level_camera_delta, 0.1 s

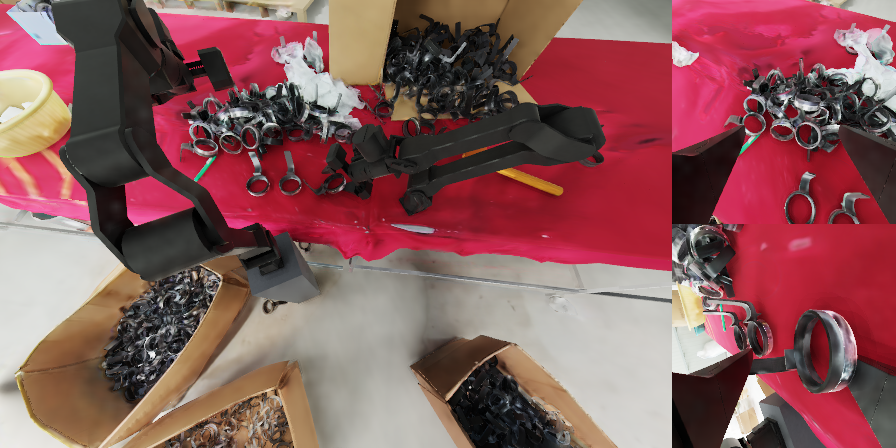R -10 499 369, -75 63 20, 61 78 -16, 75. L -320 277 452, -28 66 70, 93 0 38, 86. Camera 546, 0 92 40, 100 0 0

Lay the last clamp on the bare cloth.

R525501493500500500501 L500500500500500500500
